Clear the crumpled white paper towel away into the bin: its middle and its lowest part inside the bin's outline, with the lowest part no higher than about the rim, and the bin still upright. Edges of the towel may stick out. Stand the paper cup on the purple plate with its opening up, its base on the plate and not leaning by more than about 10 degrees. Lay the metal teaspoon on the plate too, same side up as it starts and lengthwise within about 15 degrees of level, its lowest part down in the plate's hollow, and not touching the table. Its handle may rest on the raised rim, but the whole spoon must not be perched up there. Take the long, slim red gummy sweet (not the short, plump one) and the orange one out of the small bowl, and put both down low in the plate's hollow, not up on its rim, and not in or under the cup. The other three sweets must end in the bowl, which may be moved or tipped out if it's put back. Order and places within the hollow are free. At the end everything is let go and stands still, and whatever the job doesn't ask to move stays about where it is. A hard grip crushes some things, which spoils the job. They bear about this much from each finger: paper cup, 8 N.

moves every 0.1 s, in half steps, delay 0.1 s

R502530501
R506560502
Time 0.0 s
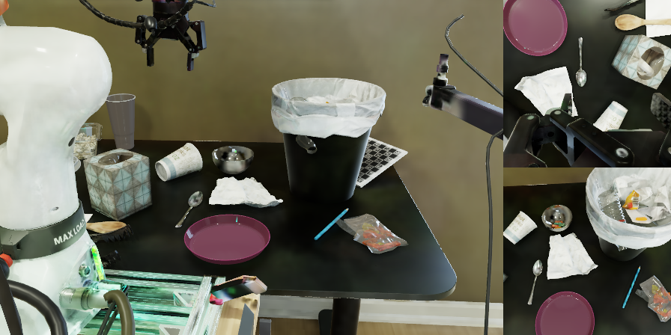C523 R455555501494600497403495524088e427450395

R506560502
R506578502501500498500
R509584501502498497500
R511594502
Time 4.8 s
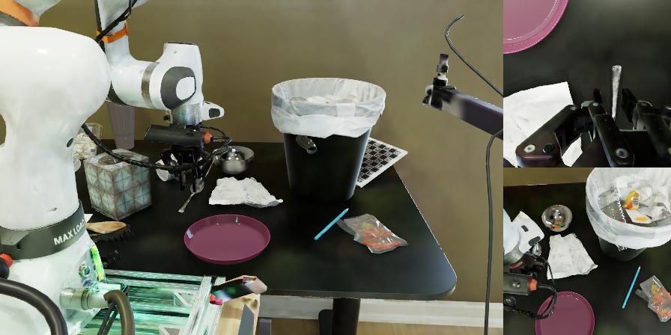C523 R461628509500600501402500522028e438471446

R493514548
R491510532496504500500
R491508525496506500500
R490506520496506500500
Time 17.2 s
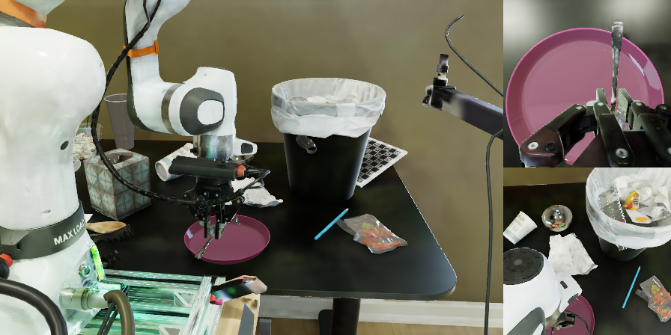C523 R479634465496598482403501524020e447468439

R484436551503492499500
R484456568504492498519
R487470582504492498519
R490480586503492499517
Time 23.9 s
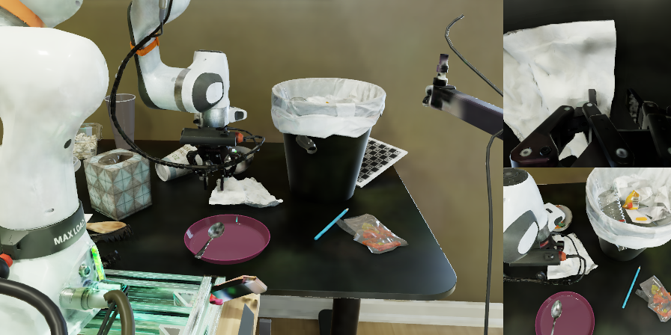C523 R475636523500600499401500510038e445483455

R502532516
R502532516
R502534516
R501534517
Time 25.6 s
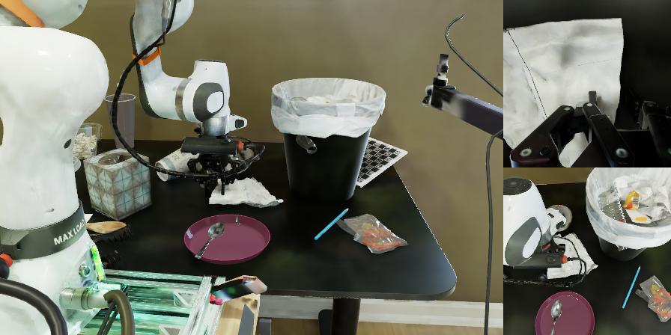C523 R476641523501600499401501510038e446487458

R498502499500500500462
R498502499500500500465
R494504498499500502475
R495506497499500502484
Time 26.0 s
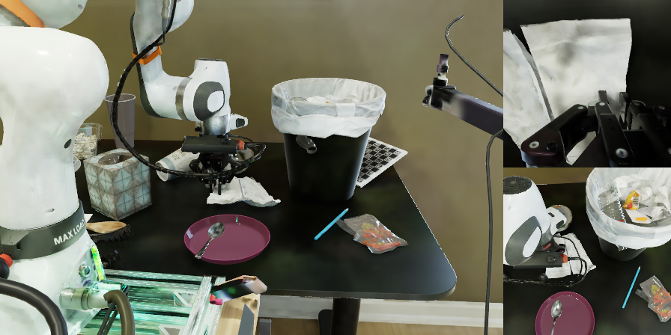C523 R476640524501600499401501510013e446486458

R499508494499500502492
R500506496499500502492
R499506497499500502492
R501506498
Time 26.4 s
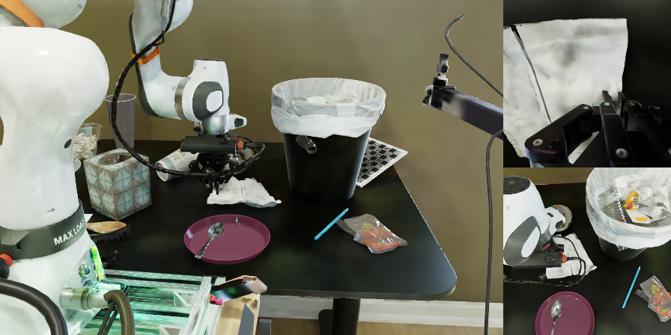C523 R476641523501600499400501510009e445486458

R501506498
R501506498
R501506498
R501506498
R501504498
R500504500
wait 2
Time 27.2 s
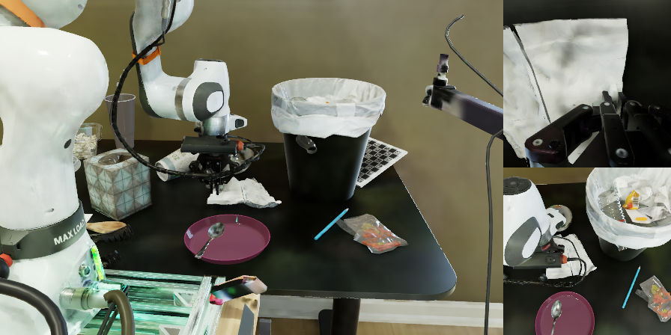C523 R476641523500600499401501510009e446486457

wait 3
R499472502
R499442502
R499396502
R501352503
R505318503504500498492
R504348498
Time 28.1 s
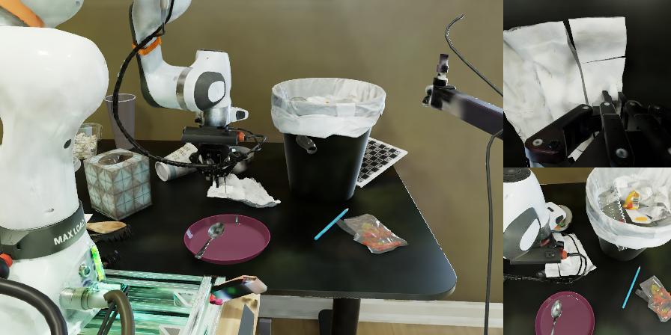C523 R476633524499600497401499511009e445482454

R502344489504498493492
R504346486505498492492
R507334485508496488492
R510320488510498488492
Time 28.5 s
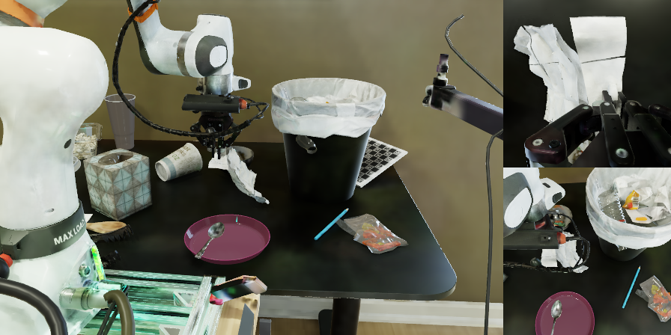C523 R478614525499600500401499511009e442471445

R504358486508500488492
R504356486509500489492
R504354486510500488492
R508338488510500488492
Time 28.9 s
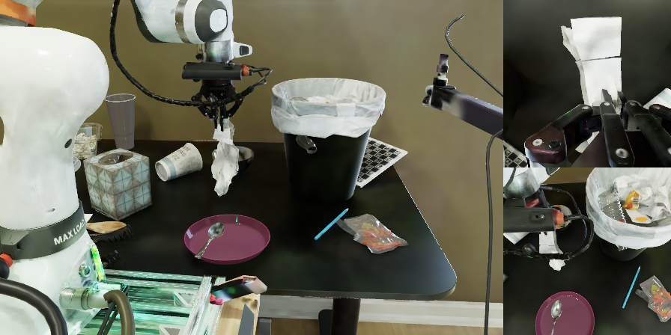C523 R480594525503600504401502510009e439462433

R509324489511500486492
R509316489511500486492
R505360489509502489492
R505362489509502489492
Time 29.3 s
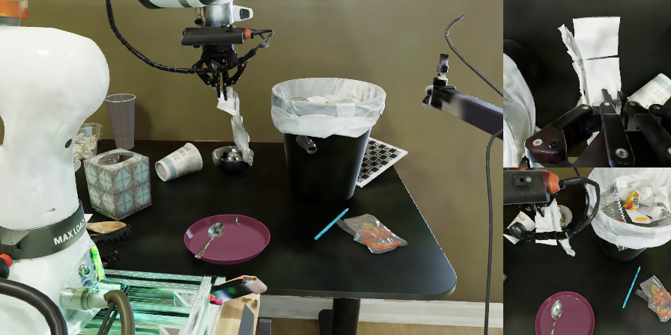C523 R483573525507599508401506510009e436456422

R509360494510502488492
R512342496511502486492
R516326498511502486492
R521318497513502487492
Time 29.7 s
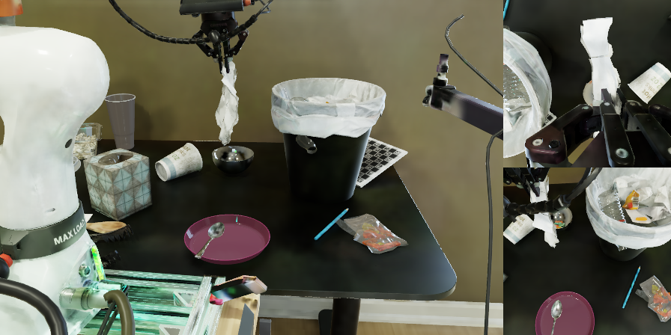C523 R484556525510599512401509510009e433453413

R528320497513502487492
R544340498513502487492
R559358500511500486492
R575390501508500488492
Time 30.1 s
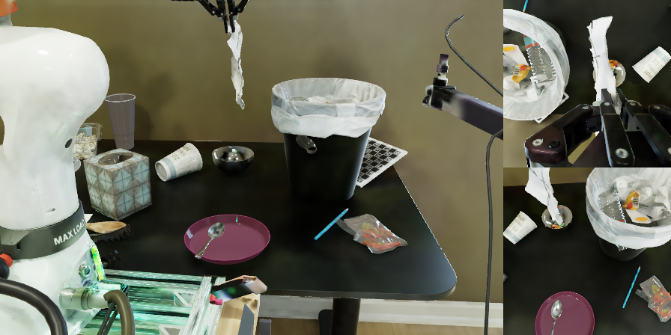C523 R489533525515597518402513512009e431451405

R586414503504498491492
R582436503503496492492
R587454509500496493492
R593466515500496496492
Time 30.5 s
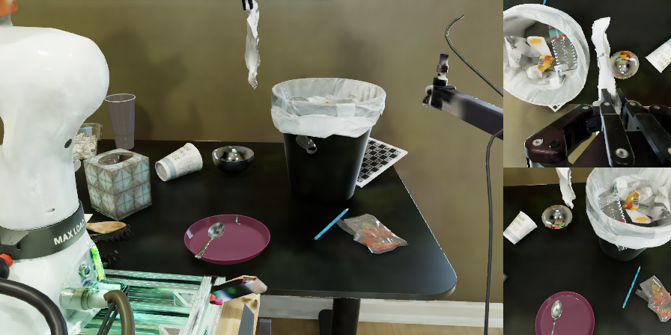C523 R500522524518596521402515514009e432451404

R598472518
R576476518
R578478519
R580478520
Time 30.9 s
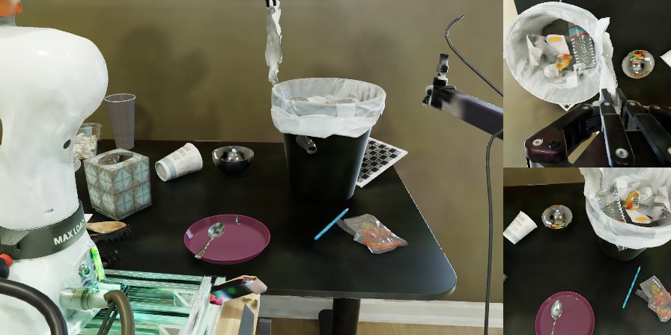C523 R512521524519596520402516514009e435452409

R591478521
R574478519
R578478519
R582478520
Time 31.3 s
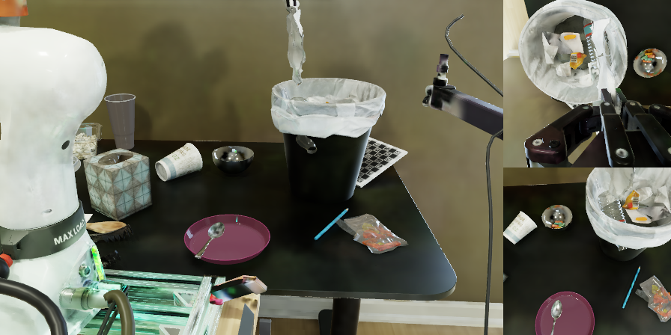C523 R524521525519596520402516514009e439454415

R593476522
R576476518
R580484520
R581490521
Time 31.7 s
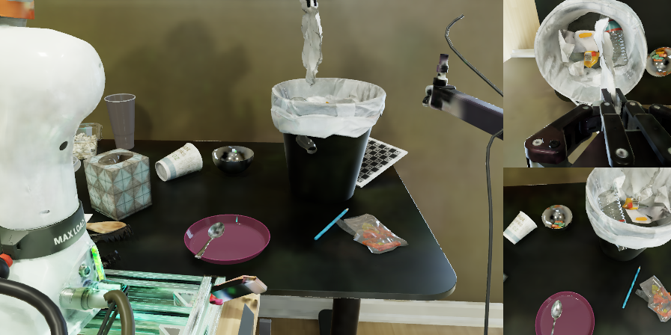C523 R535521525518596520402516514009e444457421

R579492522
R577506521
R571518519
R552540519
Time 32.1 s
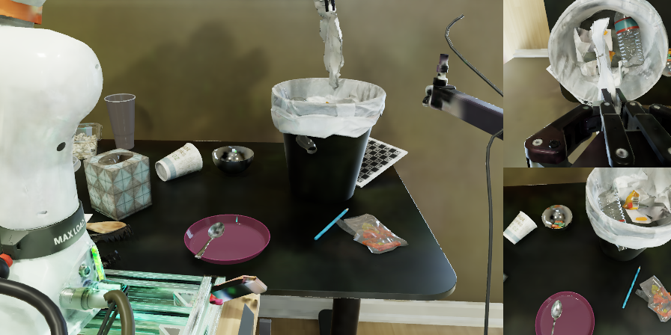C523 R545524526518596520402515514009e449461427

R537556519502496497492
R525538521503496495492
R509542520504496493492
R495548516506494494492
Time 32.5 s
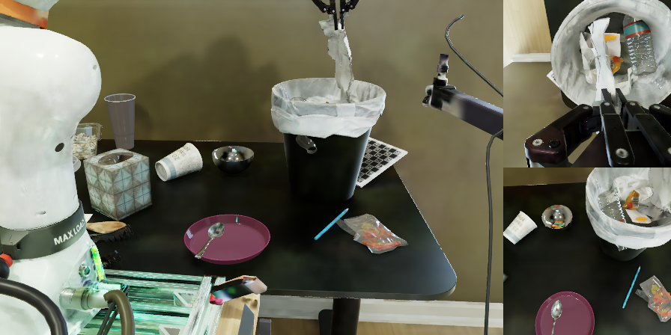C523 R551535526517597518402514514009e452465431

R488538511506494494492
R472544510506494494492
R459546509506496494492
R460530510508496495492
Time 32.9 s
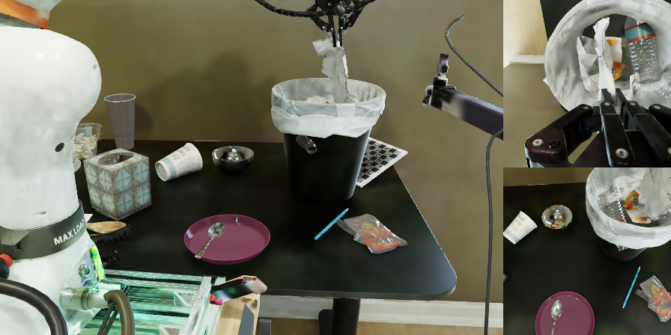C523 R550545527517597517402515513009e453466432

R450532508508496495492
R443532504508498495492
R450518501508498495492
R445518500508500495492
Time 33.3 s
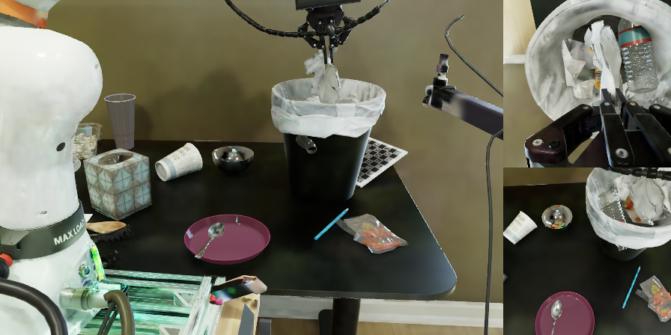C523 R545554527517597518402515511009e451465433

R448512500508502495492
R451510499508502495492
R458502499506502494492
R462498499507500493492
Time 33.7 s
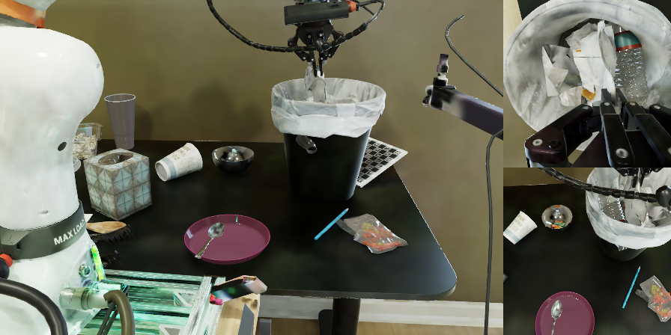C523 R539561527516597518402514511009e450464432

R468492501507500493492
R471490500507502493492
R473486502506502494492
R476484501506502494492
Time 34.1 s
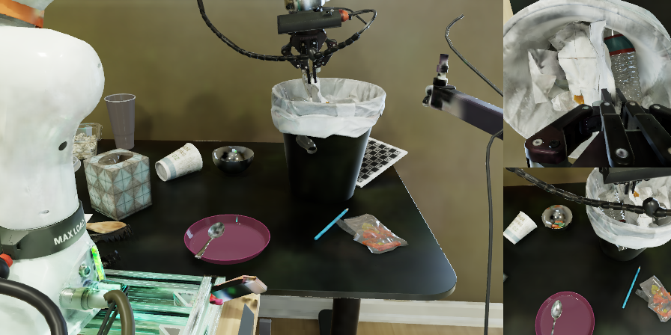C523 R536565527516597519402514511009e449464432

R477484502506500494492
R477484502506500494492
R479480503506500494492
R481476504507500493492
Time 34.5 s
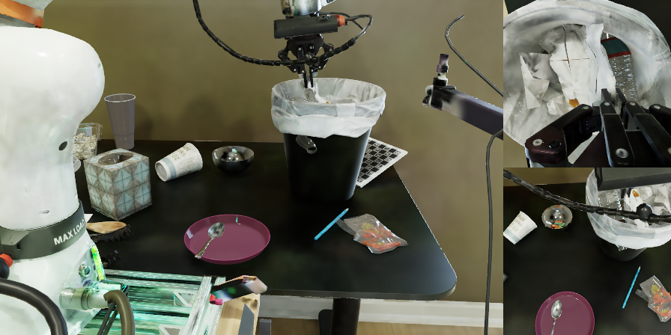C523 R534568526516597518402514511009e448464432

R485472505507502493492
R486470503506502494492
R488468504504502493492
R488468504504500493492
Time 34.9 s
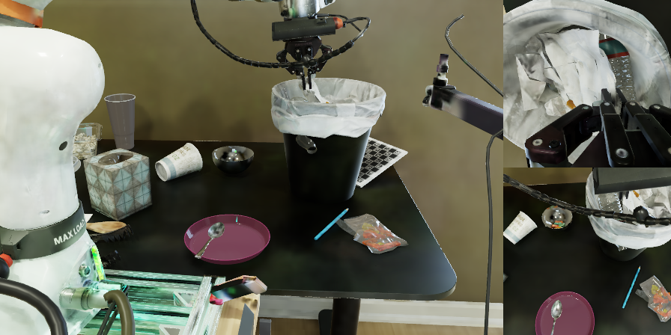C523 R534568527516597519402514511009e448463432

R489472502504500493492
R494480498
R499492494
R503500495
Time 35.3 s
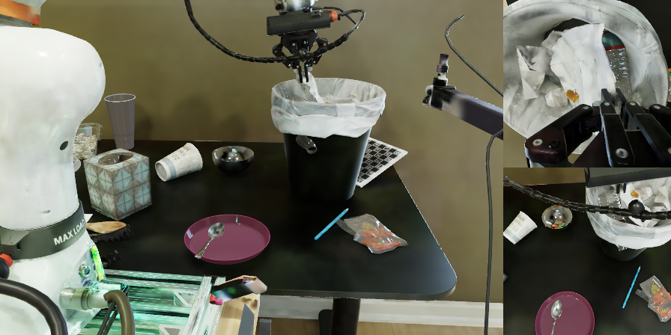C523 R532564528519596521402516512009e446462430

R507504497
R506506502
R504504505
R504502505
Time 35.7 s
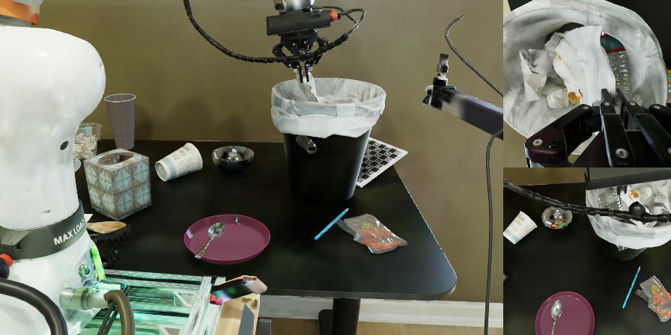C523 R532564526519596521402517512009e446461429

R504502505
R504502505
R504502505
R504502505
R504502505
R504502505
R504502505
R505500503
R503500502
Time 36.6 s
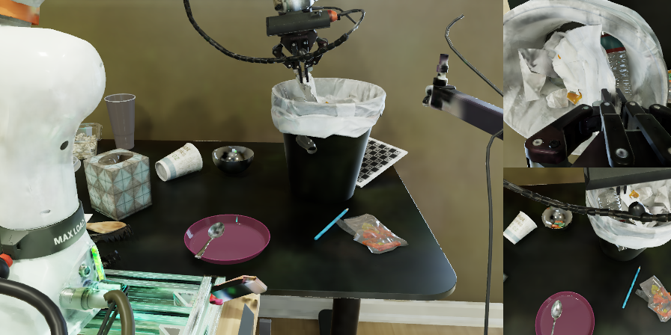C523 R532564527519596521402517512009e446461429

hold
hold
hold
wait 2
R498500499499500502540
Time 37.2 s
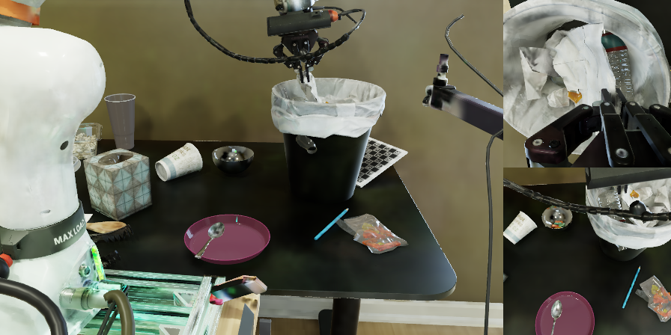C523 R532564527519596521402517512009e446462430

R498500499499500502540
R498500499499500502540
R498500499499500502540
R498500499499500502532
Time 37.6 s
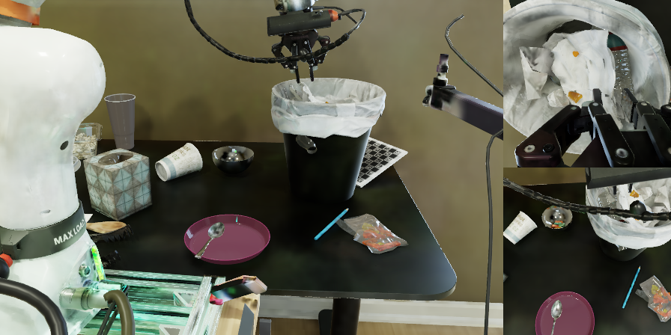C523 R532564527519596521402517512033e446462430

R498500499499500502523
R498500499499500502514
R498500499499500502505
hold
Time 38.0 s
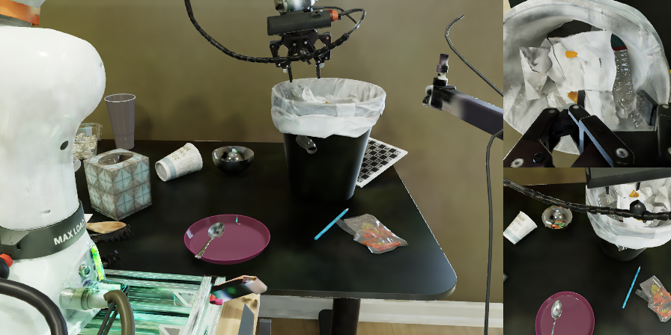C523 R532564527519596521402517512061e446462430

hold
hold
hold
hold
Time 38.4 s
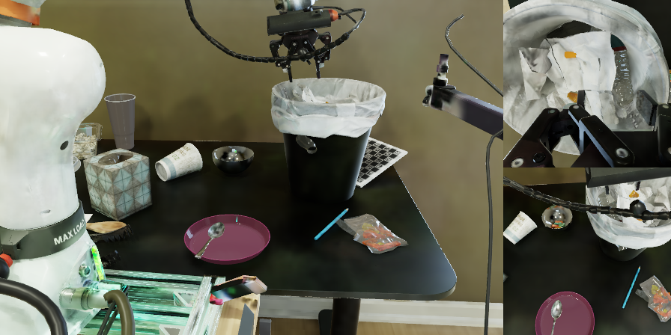C523 R532564527519596520402517512061e446462430

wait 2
R499480502
R499458502
R486456510503500499500
R474460514504500500500
R448482526505502503500
R426500538507502504500
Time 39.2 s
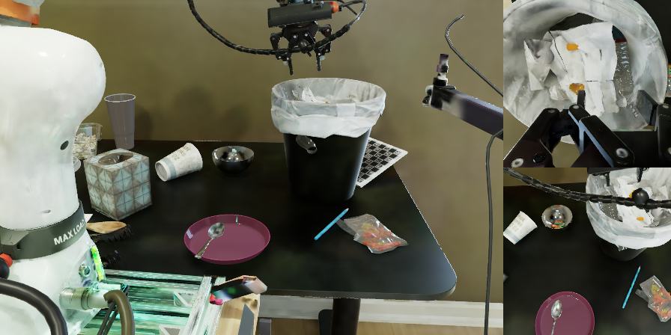C523 R532560529519596522402517512061e446462430

R427508536505502503500
R422518540507502504479
R424524541507502504479
R420528546509502504481
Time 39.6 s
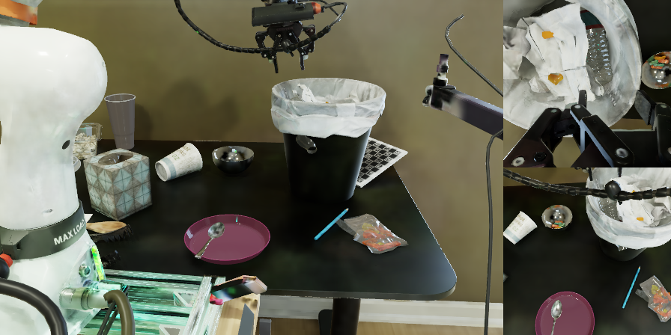C523 R522561536517596523402514513053e444461431

R437524538511502502491
R437526543511502502500
R433528545512504503500
R424532551514504504500
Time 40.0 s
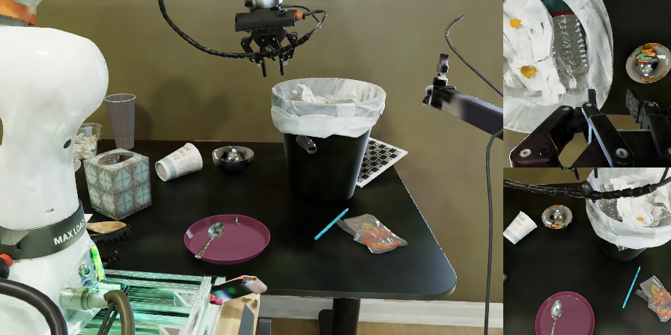C523 R513564542515596525402512513039e442462432

R437526543512502503500
R437532543511502505500
R437538543511504505500
R431544548514504504500
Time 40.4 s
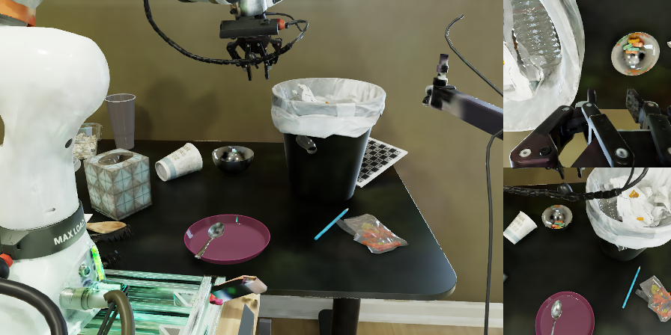C523 R504568548513595528401510514039e441463435

R442538539512504503500
R443546537512504503500
R447554535511504505500
R443562537513504506500
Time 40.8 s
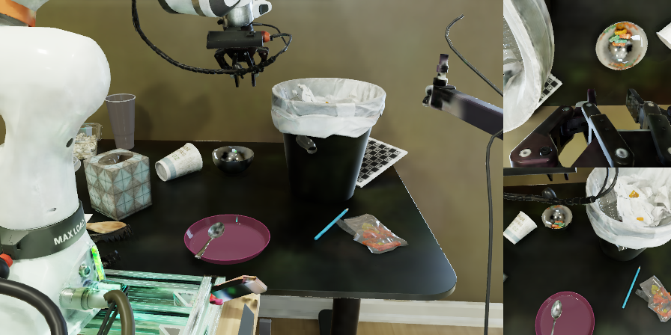C523 R495574555511594531401507515039e440466439

R450578534511504505500
R456588528512504503500
R466584523511504502500
R477588514511504502500
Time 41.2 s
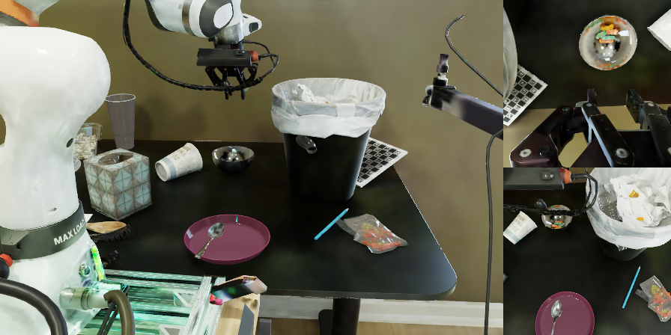C523 R488585560509594534401504516039e440470445

R487590509511502502500
R495592504511502502500
R501568498509500501500
R504568498507498500500
